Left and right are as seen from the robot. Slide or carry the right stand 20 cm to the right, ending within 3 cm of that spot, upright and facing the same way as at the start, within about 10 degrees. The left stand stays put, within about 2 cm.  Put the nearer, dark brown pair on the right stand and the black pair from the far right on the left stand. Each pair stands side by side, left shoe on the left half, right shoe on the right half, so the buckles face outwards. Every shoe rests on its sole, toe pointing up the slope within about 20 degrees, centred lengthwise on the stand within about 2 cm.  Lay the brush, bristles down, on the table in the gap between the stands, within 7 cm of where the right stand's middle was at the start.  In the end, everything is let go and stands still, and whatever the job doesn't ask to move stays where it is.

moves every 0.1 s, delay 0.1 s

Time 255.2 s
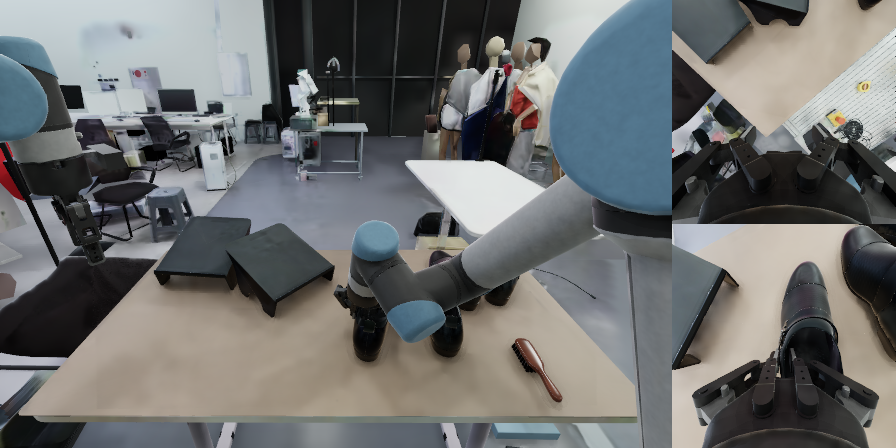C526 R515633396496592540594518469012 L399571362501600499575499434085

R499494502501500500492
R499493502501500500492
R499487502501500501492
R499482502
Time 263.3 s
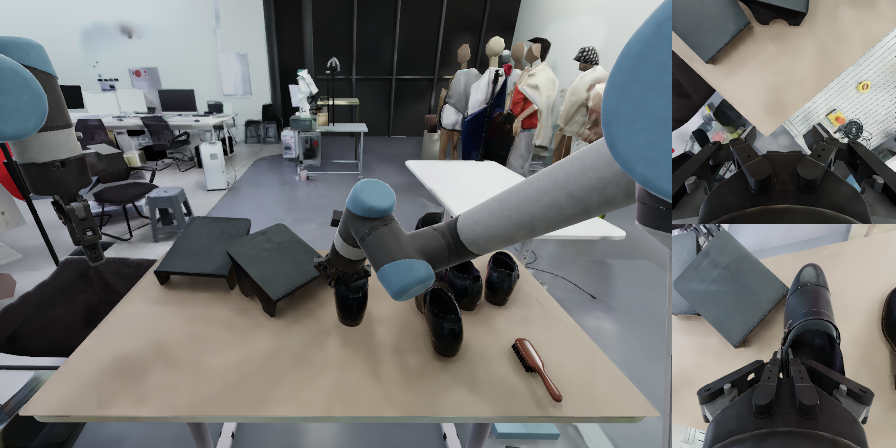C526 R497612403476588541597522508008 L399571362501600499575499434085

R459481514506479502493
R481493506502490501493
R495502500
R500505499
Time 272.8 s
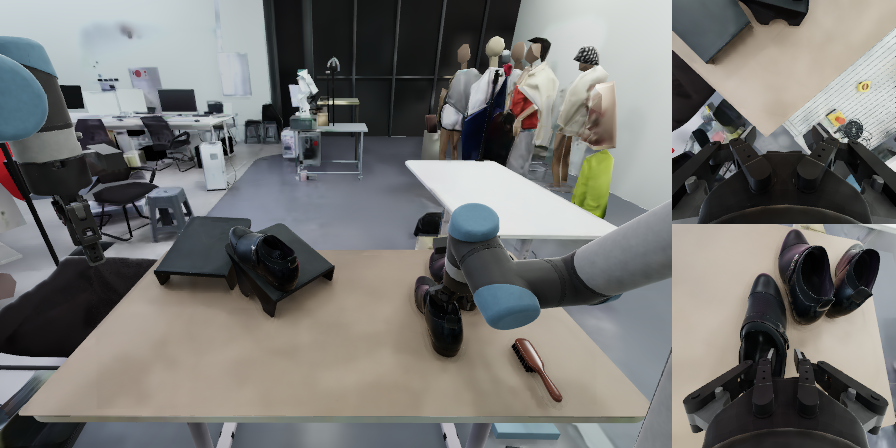C526 R572626396519591537598481495030 L399571362501600499575499434085

R503516501
R502516501
R502515501
R501509500
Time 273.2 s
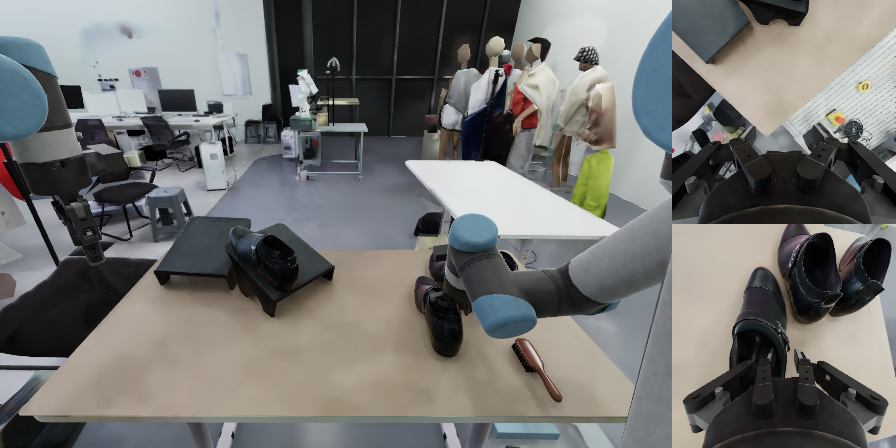C526 R573631397519591537598481495030 L399571362501600499575499434085

R500504499
R500501498499500500470
R500500499499500500470
R500498499500500500470
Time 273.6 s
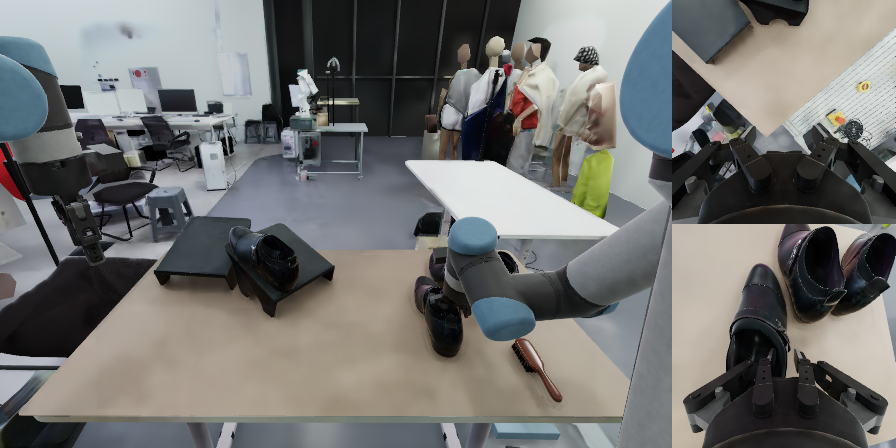C526 R573632397519591537598481496023 L399571362501600499575499434085

R500498500500500500484
R500497500500500500491
R500497500500500500491
R499491501500500500491
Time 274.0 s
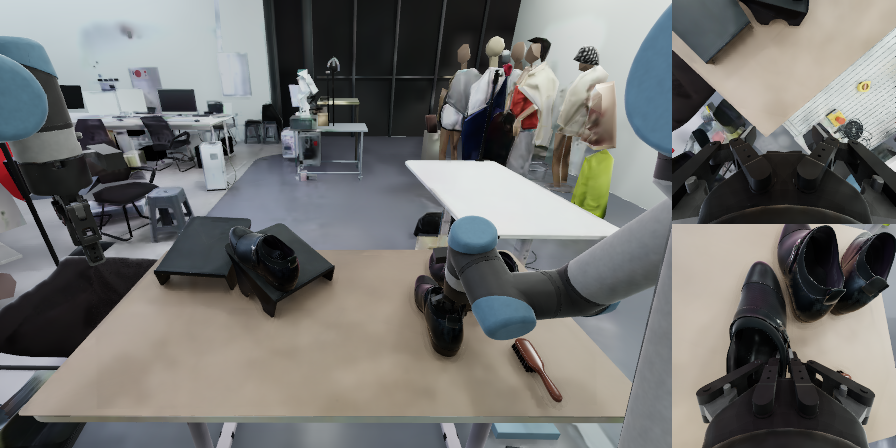C526 R573632397519591536598481496009 L399571362501600499575499434085

R499486501
R500482501
R500482501
R500482502
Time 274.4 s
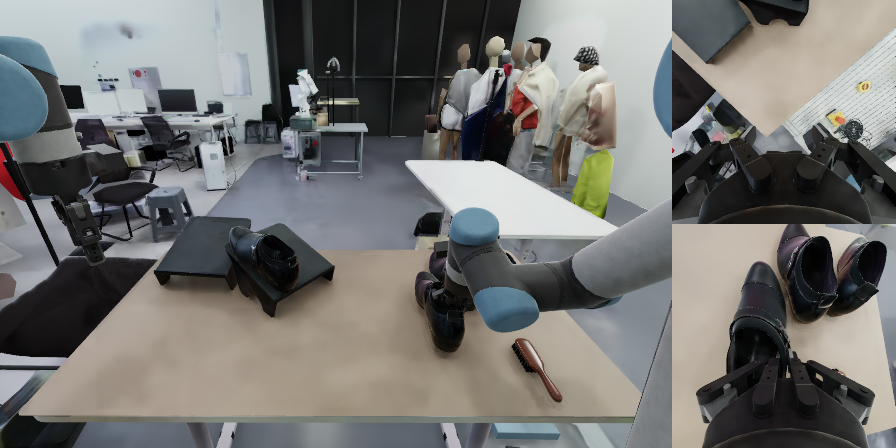C526 R573628396519591536598481496009 L399571362501600499575499434085

R499481502
R500487502
R500493502
R500498502
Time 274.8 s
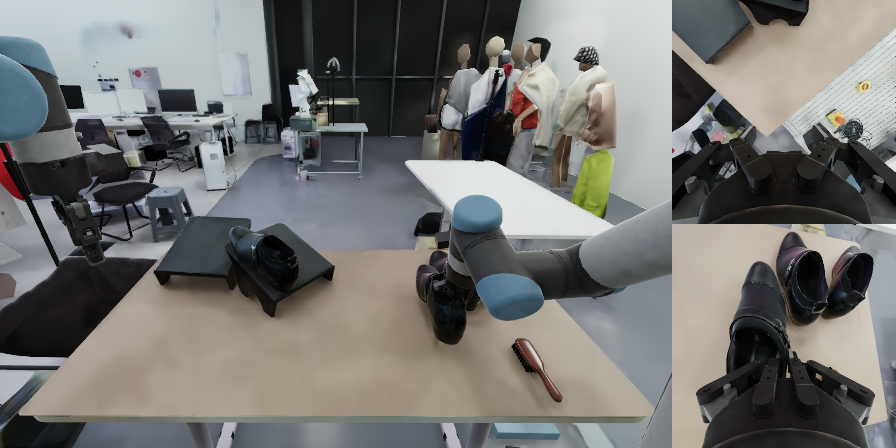C526 R573622396519591536598481496009 L399571362501600499575499434085

R499498501
R500498501
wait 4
R495498506501498501491
R482494523502494501491
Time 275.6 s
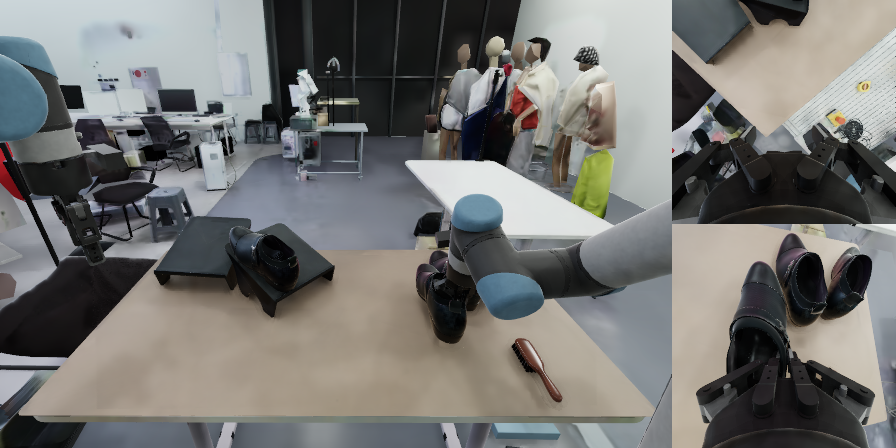C526 R573622397519591536598481496009 L399571362501600499575499434085

R463488545503487502491
R443484565505481502491
R424481576506476502491
R407481580507473502491
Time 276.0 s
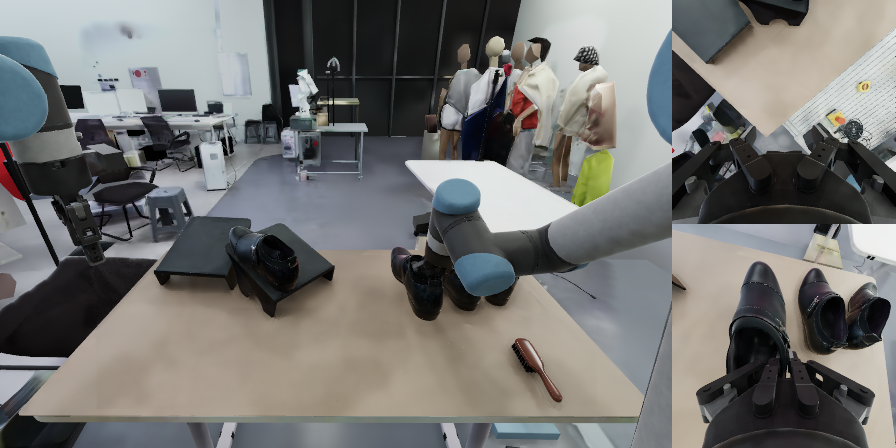C526 R558616414510590543598483512009 L399571362501600499575499434085

R394481578508470502491
R386484570508469502491
R384487559509470502491
R389490546508473502491
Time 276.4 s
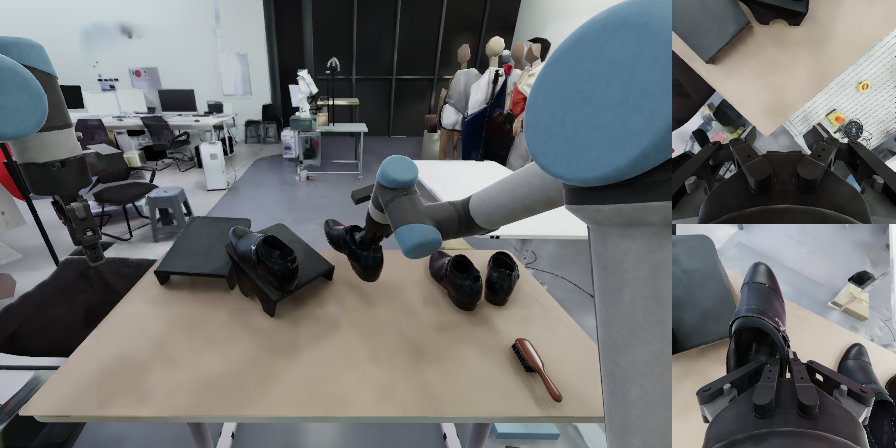C526 R520608441489584553588483545009 L399571362501600499575499434085

R403494532507477501491
R424497520506482501491
R452501510504489500491
R478504504501495500491
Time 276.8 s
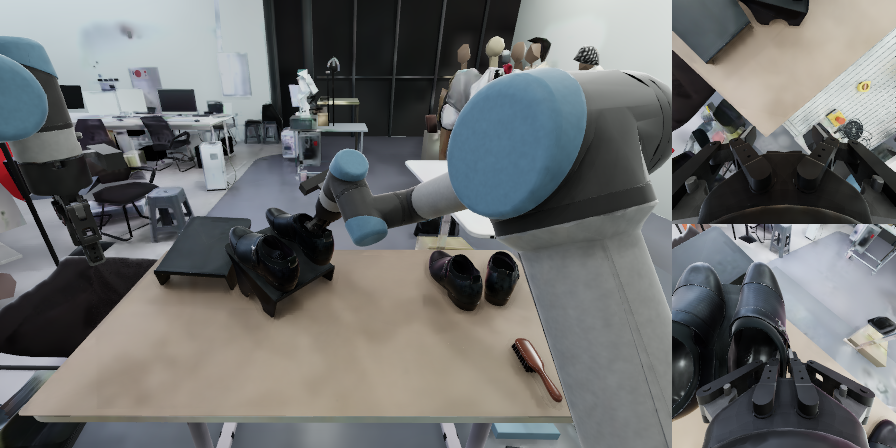C526 R487604452473579556573479565009 L399571362501600499575499434085

R494505501
R500505500
R500505500
R500505500
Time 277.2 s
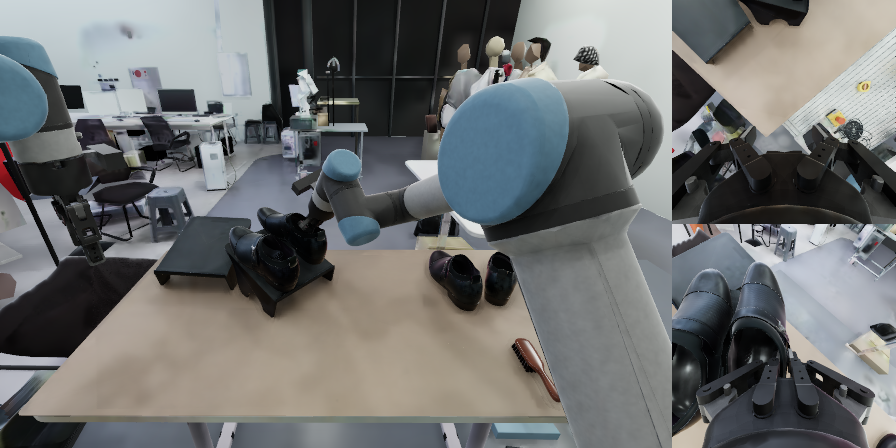C526 R483604453471578555571479567009 L399571362501600499575499434085

R500504500
hold
hold
hold
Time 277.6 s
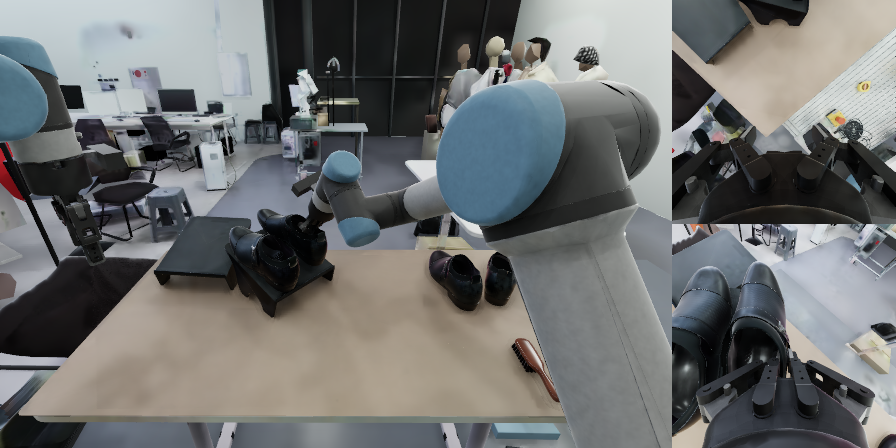C526 R483605453472579555571479567009 L399571362501600499575499434085

hold
R501506499501501500491
R501512499503501500491
R501511498
R501510498
R501510498
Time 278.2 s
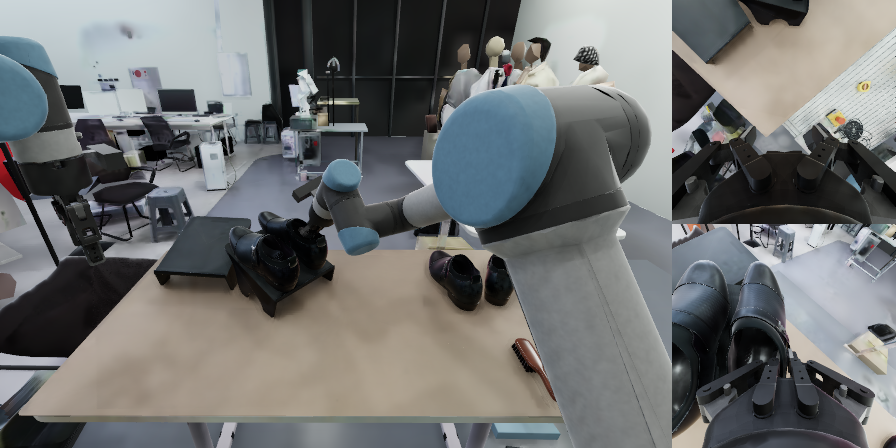C526 R483608453472577557572477566009 L399571362501600499575499434085

R501509498500500500514
R501504499500500500513
R501501499500500500513
R500501499500500500506
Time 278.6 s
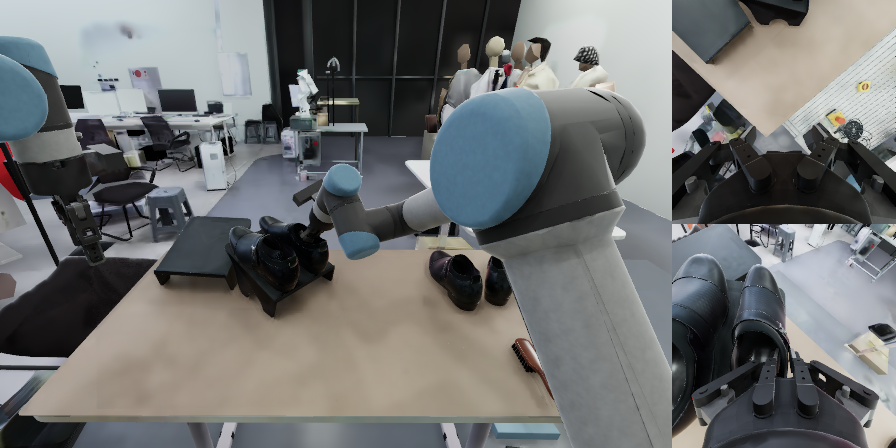C526 R484611452472577557572477566019 L399571362501600499575499434085

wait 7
R500494497
R501489495
R501484493
R501483494
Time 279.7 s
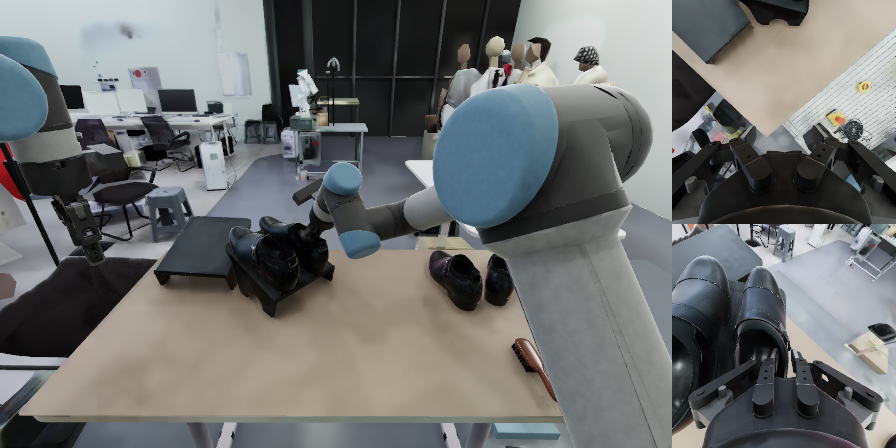C526 R484609451472577557572477566022 L399571362501600499575499434085

R500482493
R500487496
R501487495
R501486495
